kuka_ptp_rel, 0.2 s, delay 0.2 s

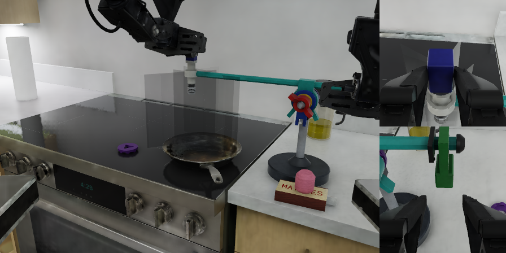R joints 13 17 66 38 -66 -3, 354 -331 212, 86 -38 -34, -40 -91 -1, 36. L joints -28 31 5 -3 -24 4, 584 5 295, 87 -43 -25, -44 -90 0, 24. Camera -290 7 397, 94 0 -33, 0 -100 0

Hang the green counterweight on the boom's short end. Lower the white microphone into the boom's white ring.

R: GRIP(36.4)
L: PTP_REL {A1 0.09, A2 0.58, A3 0.07, A4 0.28, A5 -0.65, A6 -0.24}
L: GRIP(11.3)
